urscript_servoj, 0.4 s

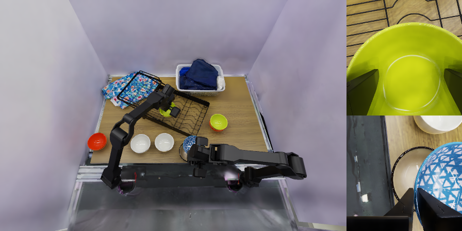R joints 19 80 64 -50 12 -10, 98 -66 149, 28 35 -89, 96 -12 25, 2. L joints 22 125 110 -51 0 0, 420 69 100, 32 -23 -92, -58 -81 0, 71. Camera -122 50 957, 50 -1 -87, -1 -100 1
servoj([0.3371, 1.3910, 1.1140, -0.8699, 0.2039, -0.1739]) # right
rq_move(248) # right
servoj([0.3873, 2.1863, 1.9210, -0.8949, -0.0054, -0.0055]) # left
rq_move(44) # left

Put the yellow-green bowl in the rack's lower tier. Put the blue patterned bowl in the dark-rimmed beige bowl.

servoj([0.3612, 1.4404, 1.0520, -0.7624, 0.2158, -0.1470]) # right
rq_move(255) # right
servoj([0.3821, 2.2526, 1.9558, -0.8680, -0.0144, -0.0071]) # left
rq_move(0) # left
